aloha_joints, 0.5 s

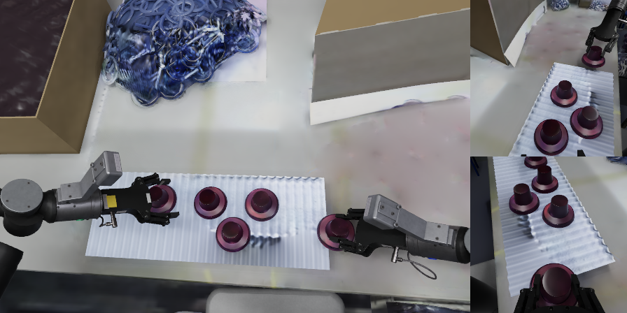R joints -27 64 -1 -123 30 19 43, 293 -133 118, 24 74 -63, 95 -32 -2, 41. L joints 25 66 -11 -112 -33 16 -59, 340 217 160, 26 -74 -62, -94 -33 0, 69. Camera 124 -2 860, 40 11 -91, 4 -99 -10
[0.432, 1.152, -0.199, -1.961, -0.572, 0.276, -1.032, 0.99, -0.463, 1.125, -0.014, -2.146, 0.517, 0.330, 0.749, 0.58]

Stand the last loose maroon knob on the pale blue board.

[0.432, 1.153, -0.199, -1.961, -0.573, 0.276, -1.032, 1.00, 0.010, 0.891, -0.517, -2.102, 0.294, 0.469, 0.810, 0.00]
